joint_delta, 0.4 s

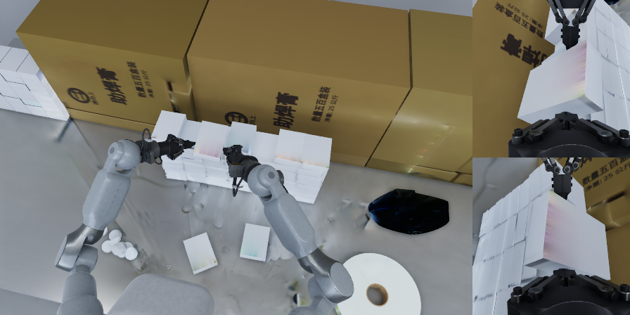R joints 0 61 -24 84 -11 -20 -48, 704 47 367, 60 58 -55, 66 3 75, 2. L joints 15 -57 -9 -81 20 -3 61, 702 156 372, 62 -62 -47, -65 -7 -76, 2. Camera 7 -169 1511, 50 12 -86, 22 -98 -1

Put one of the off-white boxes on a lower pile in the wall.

R487518496480513519500501 L500477517527497489504501
